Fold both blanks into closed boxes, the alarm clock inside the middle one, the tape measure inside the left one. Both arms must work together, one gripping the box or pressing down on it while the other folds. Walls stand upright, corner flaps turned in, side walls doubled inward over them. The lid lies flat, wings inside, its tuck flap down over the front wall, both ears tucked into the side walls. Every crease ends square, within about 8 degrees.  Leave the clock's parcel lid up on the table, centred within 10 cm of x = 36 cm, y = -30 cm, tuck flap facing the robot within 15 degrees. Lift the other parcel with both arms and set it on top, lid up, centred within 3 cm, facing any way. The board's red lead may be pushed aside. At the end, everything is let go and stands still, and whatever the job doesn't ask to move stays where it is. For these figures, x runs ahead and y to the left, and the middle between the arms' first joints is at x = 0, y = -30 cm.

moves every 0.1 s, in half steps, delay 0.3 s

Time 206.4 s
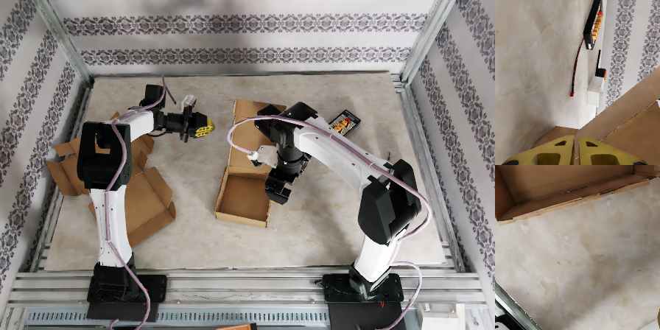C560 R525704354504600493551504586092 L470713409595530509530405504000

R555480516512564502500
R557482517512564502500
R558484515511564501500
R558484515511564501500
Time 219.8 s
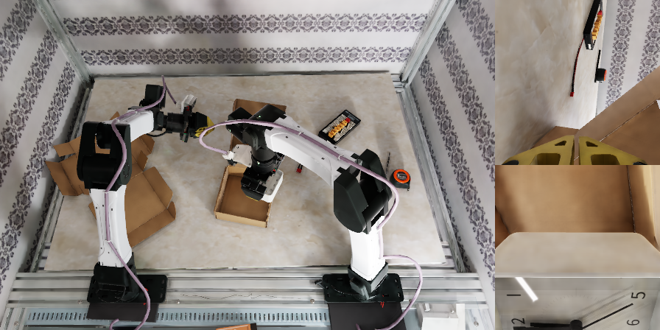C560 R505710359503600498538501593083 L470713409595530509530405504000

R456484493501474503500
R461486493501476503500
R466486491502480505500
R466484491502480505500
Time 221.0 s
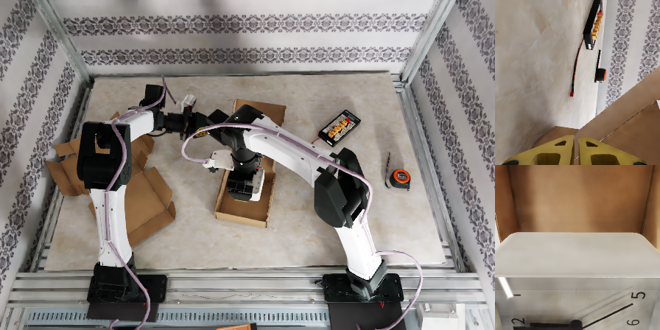C560 R496710359504600498519502598083 L470713409595530509530405504000

R482486495502496505500
R484486496502496505500
R487490495
R494496494
R497498496
hold
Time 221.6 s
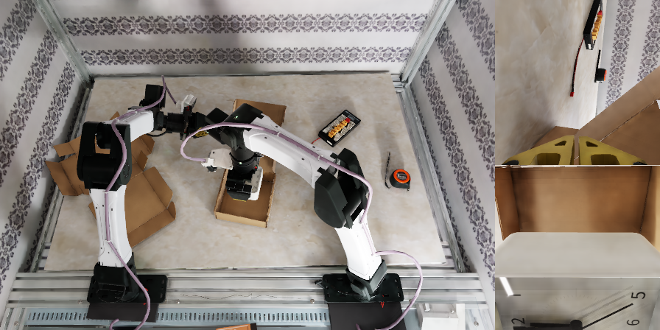C560 R495708359502600498518501598083 L470713409595530509530405504000

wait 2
R504528502 L500500500500500500504
R509558505501502498500
R509562505
R505562512
R495560522506502506500
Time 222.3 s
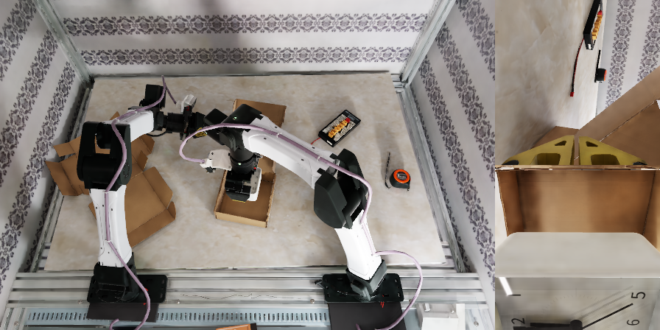C560 R495710358503600497518502598083 L470713409595530509530405504000

R496564520506502506500
R496566516506500506500
R497566514504500505500
R497564514504500505500
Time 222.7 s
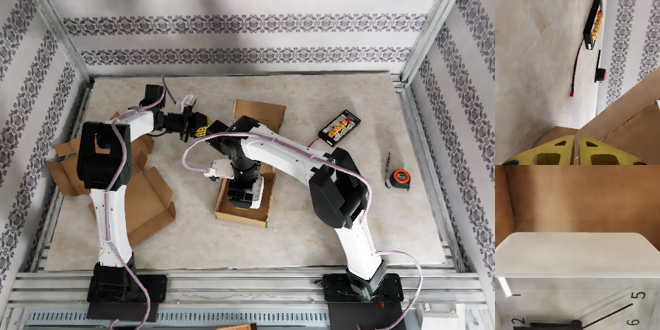C560 R496720357505600496518503598083 L470713409595530509530405504000

R494560515504500505500
R495558513
R498558512
R499558511
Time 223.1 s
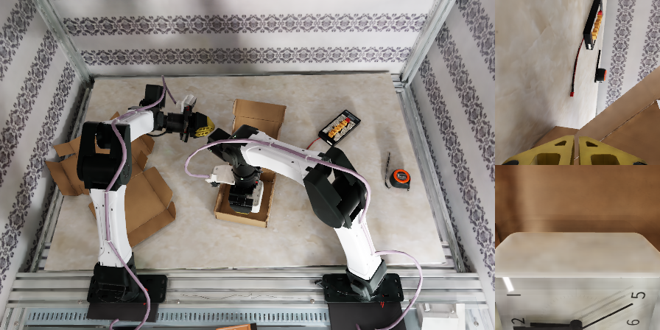C560 R496727357504600497517503598083 L470713409595530509530405504000

R500542509
R500526509
R500516509
R500516509
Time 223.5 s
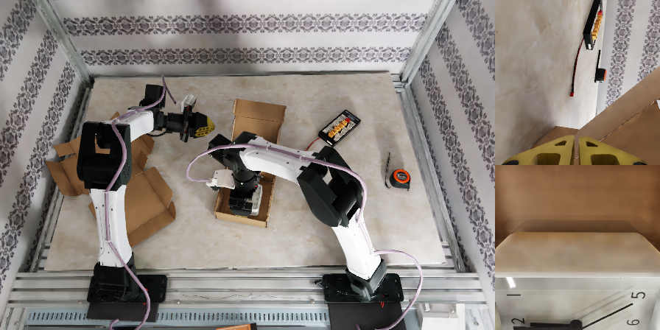C560 R496733358504600497517502598083 L470713409595530509530405504000

R500516509
R500516509
R500516509504502502514
R500516509503502504509
R500516509504502502506
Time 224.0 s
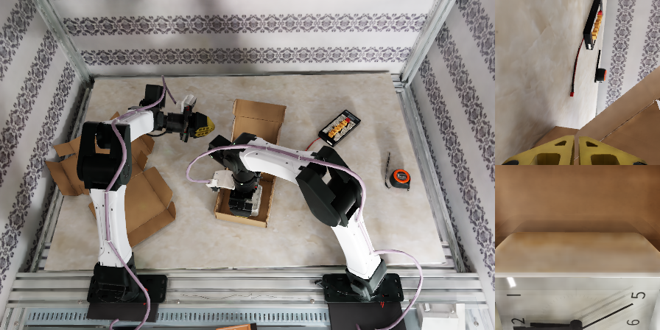C560 R496733358504600497517502598083 L470713409595530509530405504000

R504516505
R505512503
R505508503
R502474505502500501500
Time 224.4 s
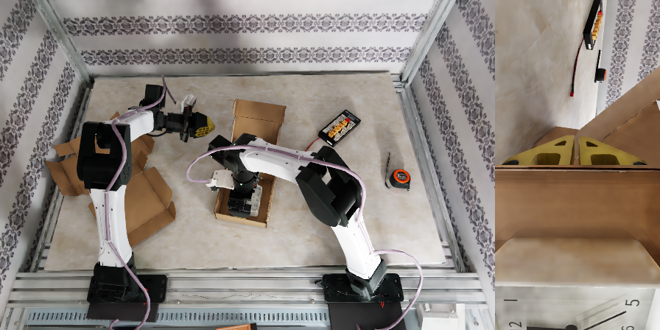C560 R495735358502600498517501598091 L470713409595530509530405504000

R499444506
R499438506
R499412506504502502500
R506398501
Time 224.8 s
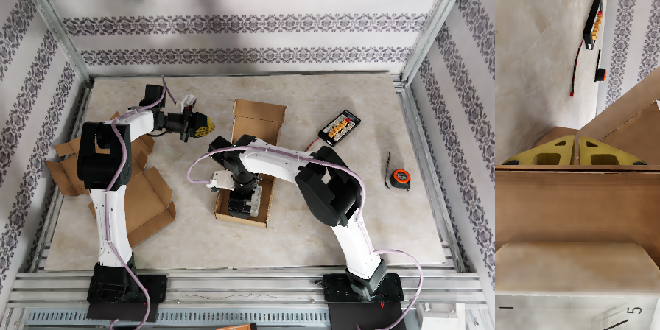C560 R495735358502600498517501598091 L470713409595530509530405504000

R510398498502504501500
R517416493507520504500
R525436486512536507500
R530452482516550508500
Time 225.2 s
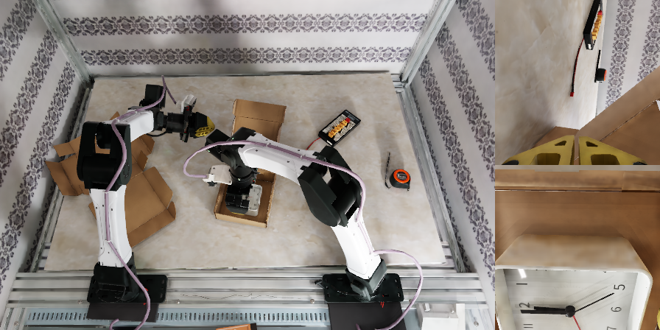C560 R493727360501600499517501598091 L470713409595530509530405504000

R523460487521556511500
R514464496526560516494
R508462502529562518494
R505460503529562518488
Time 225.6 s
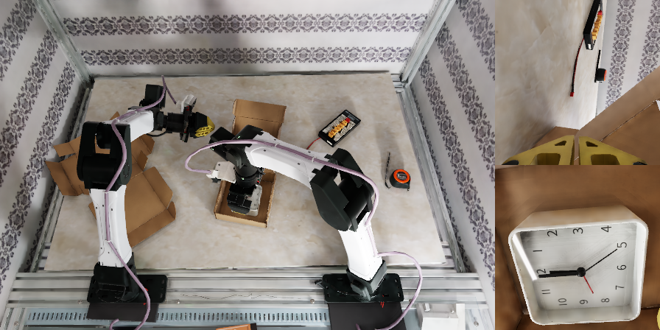C560 R497724356501600500531500595091 L470713409595530509530405504000

R503458504531560519488
R504460505531560519488
R507460504532560517488
R506460506532560517488
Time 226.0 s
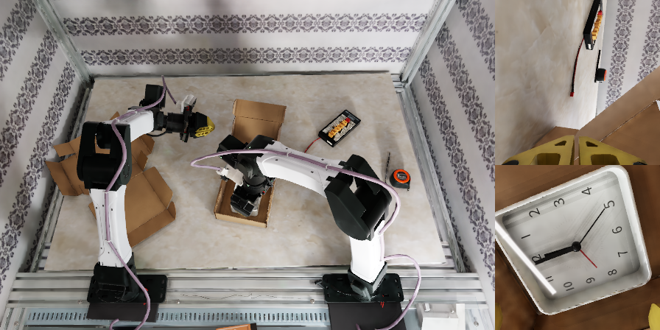C560 R501724354499600507556495583079 L470713409595530509530405504000

R507460508532560517488
R510460507531558519488
R510462507531558519488
R511460506531558519488
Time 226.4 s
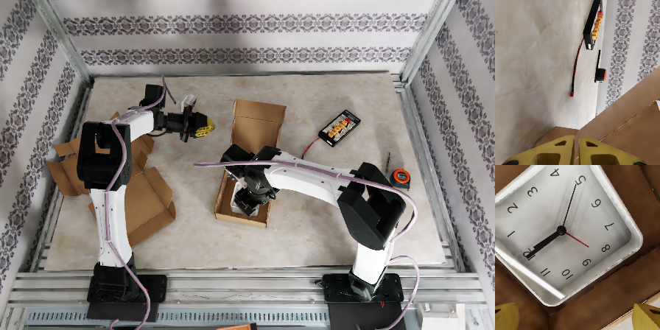C560 R503723352498599517575490565060 L470713409595530509530405504000

R511460506532560517488
R511460506532560517490
R513460505532560517494
R516462504532560517500
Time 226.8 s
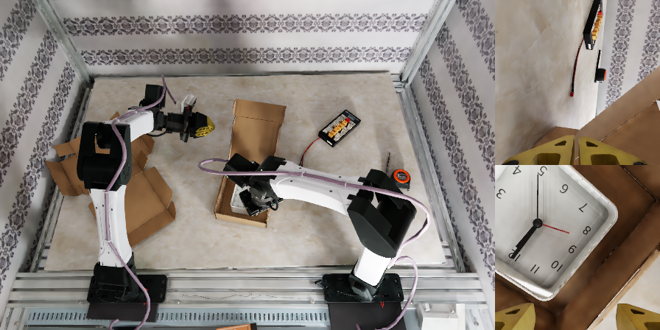C560 R505723350500597525589489543042 L470713409595530509530405504000

R518462505534560518500
R520462506534558518500
R520460504532558517500
R519460503532556517500
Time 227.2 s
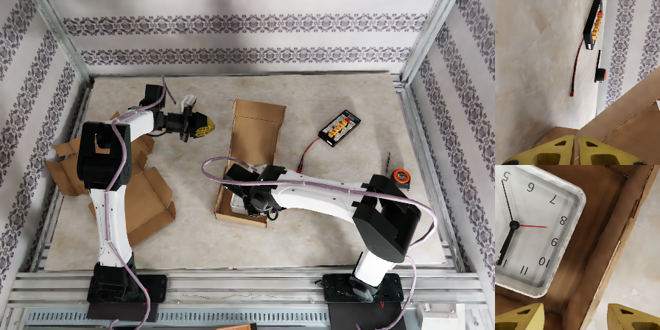C560 R508723348505594534598490515034 L470713409595530509530405504000

R520462501532556517500
R519466503524536511500
R515466506518518505500
R514486508513508500500
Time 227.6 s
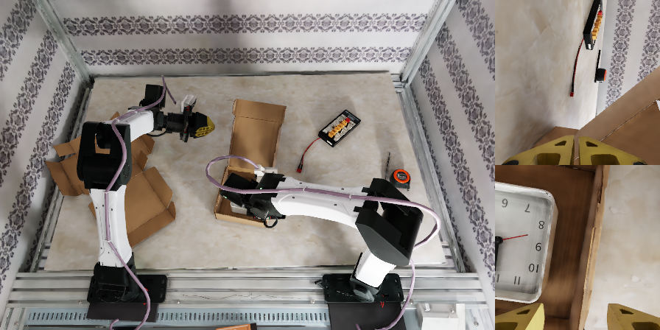C560 R508722347508591541599496490034 L470713409595530509530405504000

R515508506512504499500
R512520507512504499500
R504524509512504502500
R497526514514504503500
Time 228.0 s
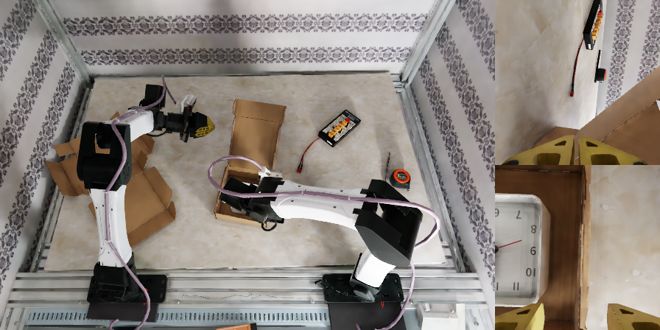C560 R510724346510590542599496484034 L470713409595530509530405504000

R495532513512504502500
R497516514512504502500
R494498515512504502500
R494484515514504503500 L518526500
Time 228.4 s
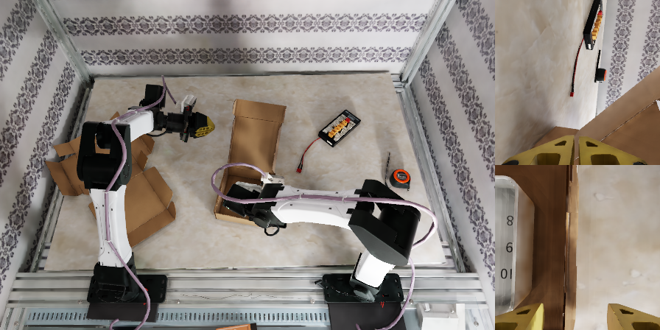C560 R511731346511590542599496484034 L470713409595530509530405504000

R495482513512504502500 L531544501
R498484512512504502500 L539560503498502499500
R498484512513504500500 L535564498
R501484512513504500500 L529572502493500501500
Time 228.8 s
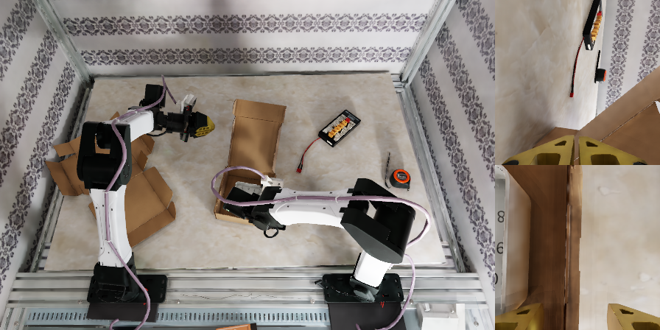C560 R511732346510590542599497483034 L471713410595530510530405502000

R500484509511504501500 L521576502492498502500
R499486506506502501500 L520576501492498502500
R499488506 L522574498491498504500
R498490504 L518570496491498504500
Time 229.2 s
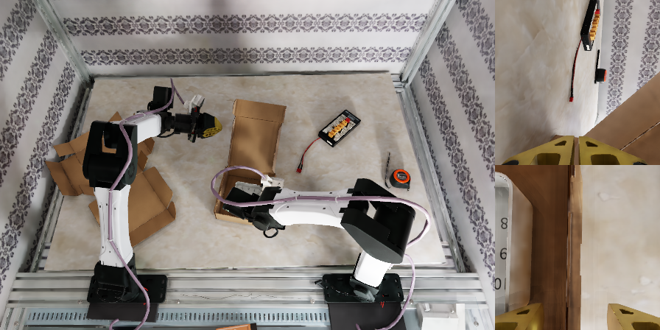C560 R511732347511589545598497482034 L476715410595529508529404500000

R497492501 L515566497491498504500
R497492501 L514564496492498502500
R497492501501500503494 L507560495490498502500
R497492501501500503494 L504552493490498502500
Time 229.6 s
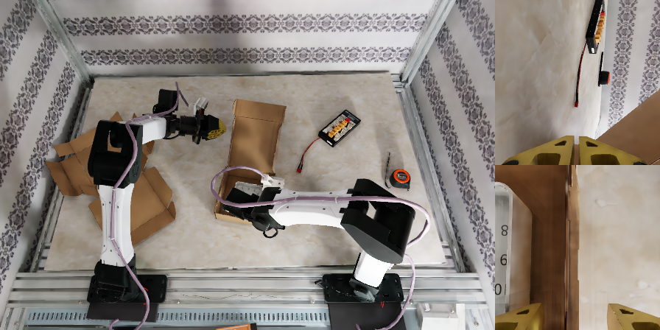C560 R511731348511588546598497481034 L479719411595529508529404500000

R497492501501500503488 L501546494492498502500
R497494501501500503488 L500544496492498502500
R497496501500500500488 L501544494492498502500
R499498502500500500490 L501546494492498502500
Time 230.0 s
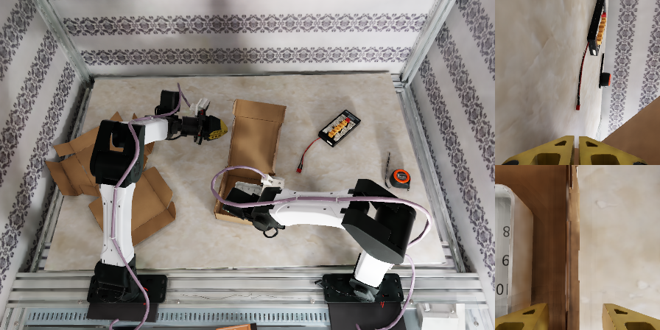C560 R511731348511588547598498481026 L480720412595529509529404500000

R499498502500500500491 L501546494494498503500
R500500500500500500494 L501546494492500502500
R500500500500500500495 L501546494492500502500
R500500500500500500495 L501542494492500502500
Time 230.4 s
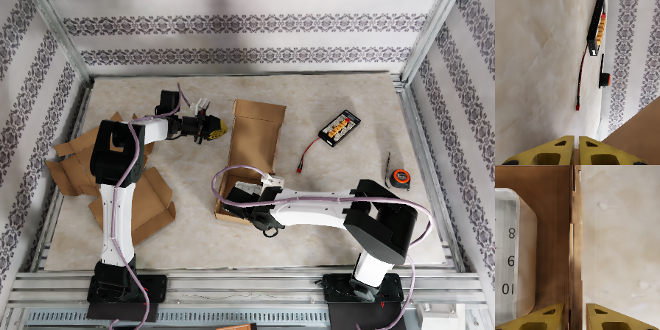C560 R510730348510588547598499481008 L480720412595528509528404500000

R500500500500500500495 L501530494494500503500
R501500498500500500504 L502512496
hold
hold
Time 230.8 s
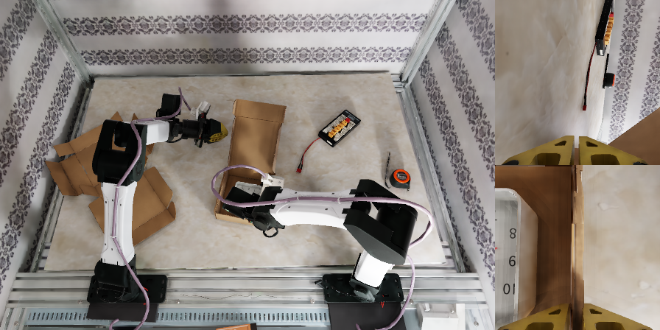C560 R510730348510588547598499481005 L479725411595530508529404503000

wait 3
R500500500500500500490 L528504495500500500490
L558510490
L572512489
L583514490
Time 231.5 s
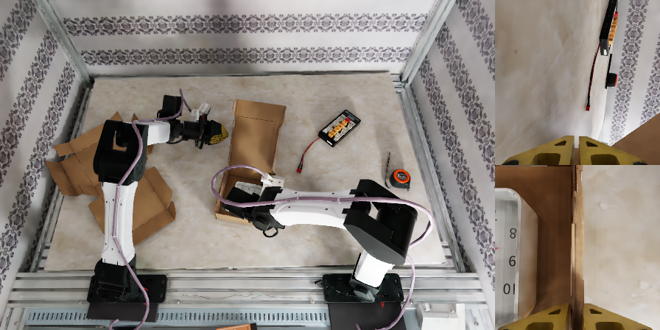C560 R510730348510588547598499481005 L480726411595530508530405504000

L579514497
L554510506501494498500
L520502513501494498500
L492496519502492496500
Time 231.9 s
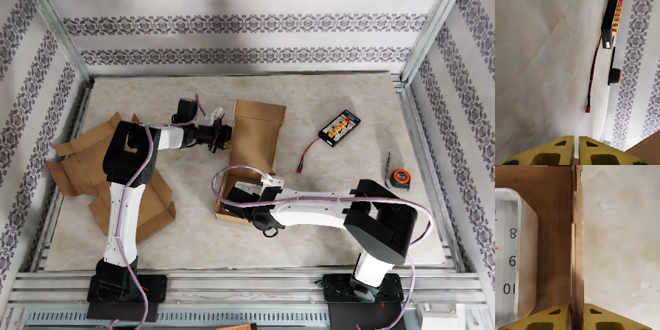C560 R510730348510588547598499481005 L492728407595531505531405503000

R502500501500500500525 L484462514504496497500
R500500500500500500525 L482432508506498497500
R500500500500500500518 L484406500506502497500
R494462481 L484376487508506498500
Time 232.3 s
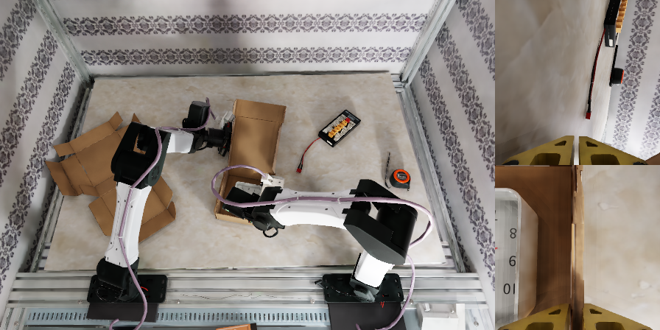C560 R510730348510588547598499481008 L498730406595531504531405503000

R489420462501500503500 L483352477513510498500
R477404442508500502540 L480352457511518501500
R478410431513504498540 L476364439510524503500
R483456425518508487521 L475388432506526501500
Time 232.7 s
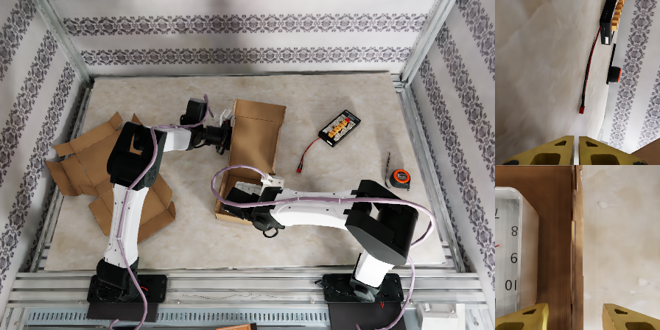C560 R510728347509588547598499482029 L497724405594533503533406505000

R487490427524510481500 L473408427504528500500
R484512432530514478500 L474422425503528499500
R493518458526514480500 L479430441504522497500
R491510461526514485500 L479430441505524498500
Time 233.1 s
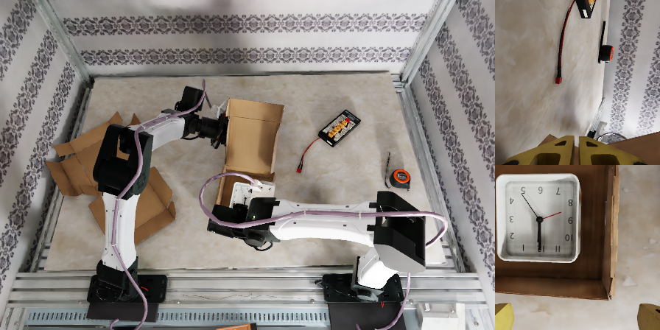C560 R501712335502584554599507486069 L495711397593537495537407499000

R487500457527514487500 L480430440507528499500
R476500447531512485500 L480428432509532500500
R487506457525508484500 L484440441505526498500
R515514490511510483500 L479464430502530505500
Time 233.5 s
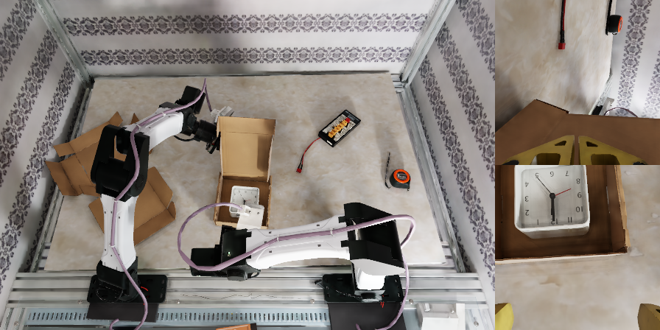C560 R494713324508576564598505483069 L492708389589541483541409494000

R536516517497510485500 L476478421502536513500
R535516523495508484500 L476492414507528529500
R532516517495504484500 L476514405510518541500
R526516507496502486500 L473532402512506550500
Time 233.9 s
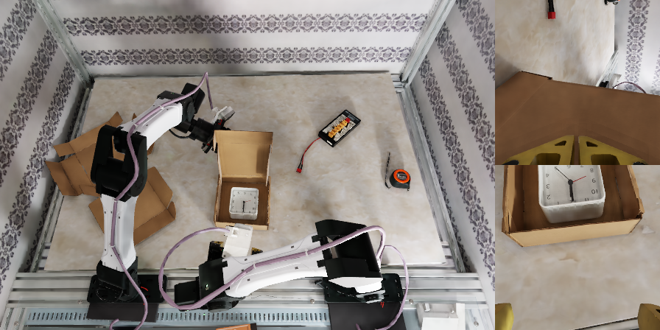C560 R490713316508572569598506482069 L490703381585545473542411483000

R525514504496500486500 L474522413521498550500
R523514503496500486500 L480518444527494544500
R523514503496500486500 L486524467526490537500
R519510503495500488500 L491528484521490529500
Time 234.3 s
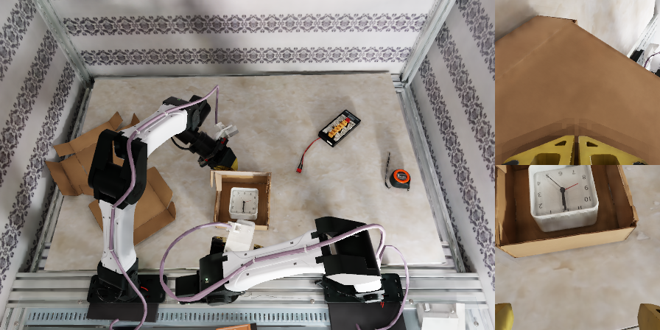C560 R491713318511571569598505480069 L487711365570563465558422476000

R514508503496500491500 L492526489515490522500
R511504501497500494500 L497518496513490514500
R509502500 L497514496512492507500
R507500499 L498514499511492501500
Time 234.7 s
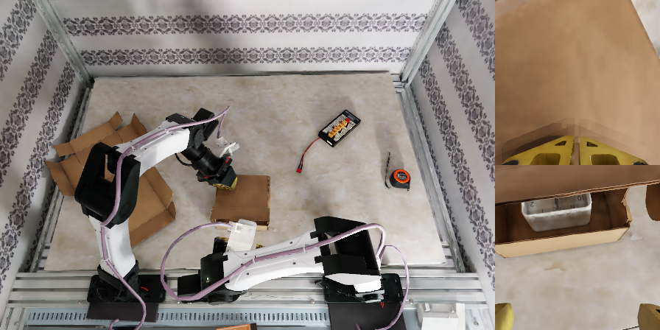C560 R493715319513572568598501480069 L487717358559576470569434470000

R504498500 L500518500508492498500
R492504523 L502516505506494497500
R483508541503502499500 L503514506506494497500
R474512552 L501518503505494498500
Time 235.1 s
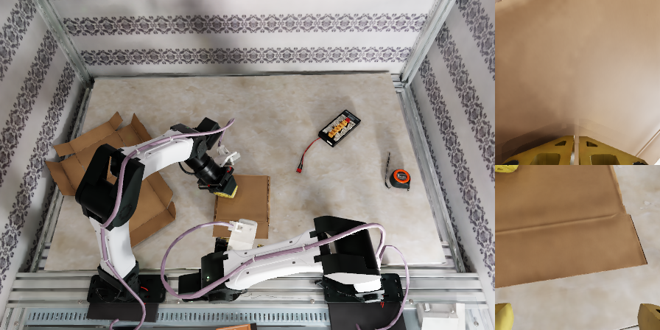C560 R494716319515573567598499480069 L486724355554579473573439470000

R468512539 L498520504504494500500
R459514530503496506500 L496518503503494504500
R454516527505496507500 L494518503502496505500
R453516529505496507500 L494518503502496505500
